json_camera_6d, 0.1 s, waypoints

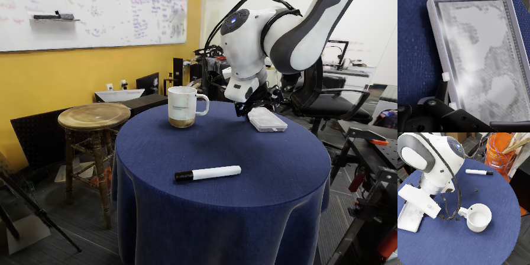R 218 -59 678, 41 54 74, 91 -30 -29, 88. Camera 269, 5 -89 -45
{"arm": {"position": [0.218, -0.059, 0.678], "rotation": [-0.066, -0.790, 0.609, 0.910, -0.297, -0.287], "gripper": 0.088}}

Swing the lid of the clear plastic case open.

{"arm": {"position": [0.229, -0.069, 0.671], "rotation": [-0.048, -0.799, 0.599, 0.914, -0.277, -0.296], "gripper": 0.088}}
